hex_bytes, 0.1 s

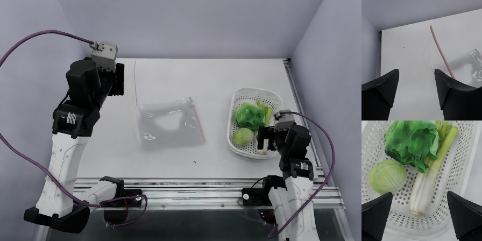R 359 830 415, -7 51 86, 99 -6 11, 83. L -219 560 490, 7 30 95, 98 14 -11, 55. Camera 972, 0 86 50, 100 0 0

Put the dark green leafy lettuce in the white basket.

800800800800800800000800800800800800800551
